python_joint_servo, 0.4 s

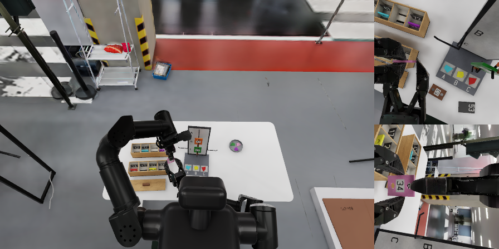R joints -25 -16 78 -102 -30 5 -54, 417 156 150, 90 40 -17, 41 -91 0, 44. L joints -126 26 -131 -103 103 61 -9, 416 156 189, 0 0 -100, -91 -41 0, 5. Camera -123 37 1324, 57 2 -82, 4 -100 0
right.servo_j([-0.428, -0.282, 1.369, -1.774, -0.526, 0.085, -0.947])
right.gripper.move(0.044)
left.servo_j([-2.195, 0.454, -2.291, -1.800, 1.796, 1.060, -0.151])
left.gripper.move(0.005)

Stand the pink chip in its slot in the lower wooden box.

right.servo_j([-0.429, -0.283, 1.368, -1.776, -0.527, 0.085, -0.948])
right.gripper.move(0.060)
left.servo_j([-2.194, 0.455, -2.292, -1.800, 1.794, 1.059, -0.152])
left.gripper.move(0.000)
